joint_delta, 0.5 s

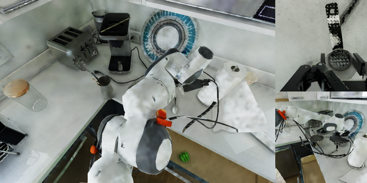R joints 8 42 -46 -81 45 118 -68, 703 -282 82, 23 8 -97, -35 94 0, 52. Camera 175 -42 763, 56 3 -83, 4 -100 0

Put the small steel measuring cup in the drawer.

R554395448341453532452460
